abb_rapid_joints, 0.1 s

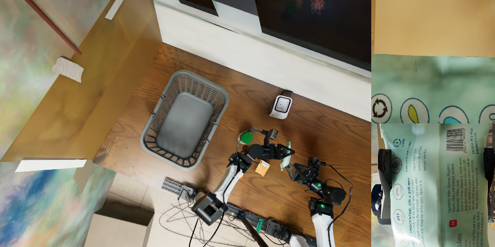R joints 7 75 45 30 -65 92, 317 -50 327, 30 95 -2, -2 -1 -100, 92. L joints -20 88 56 31 50 -91, 365 -17 325, 35 -94 -2, 3 -1 100, 65. Camera 180 396 1390, 13 5 -99, 37 -93 0
T_ROB_R: MoveAbsJ [6.6,75.5,45.0,30.4,-65.2,92.3], vmax, fine, tool0;
T_ROB_R: g_MoveTo 91.9;
T_ROB_L: MoveAbsJ [-19.7,88.5,56.0,30.9,50.1,-90.8], vmax, fine, tool0;
T_ROB_L: g_MoveTo 64.9;

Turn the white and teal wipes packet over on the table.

T_ROB_R: MoveAbsJ [10.0,76.3,45.1,31.3,-59.8,92.2], vmax, fine, tool0;
T_ROB_R: g_MoveTo 91.5;
T_ROB_L: g_MoveTo 54.6;
